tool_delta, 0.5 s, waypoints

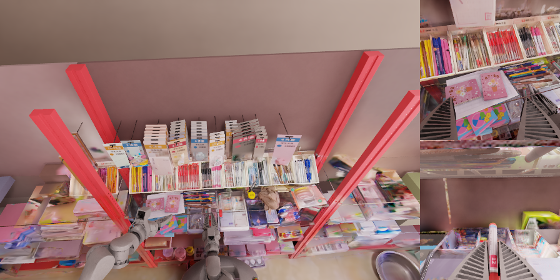R -31 1304 614, -6 18 98, 100 0 7, 16. L -278 1044 498, 16 67 72, 98 0 -22, 118. Camera 1421, -2 72 69, 100 2 0

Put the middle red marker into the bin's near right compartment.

R471504509500500501513 L500500500500500500501
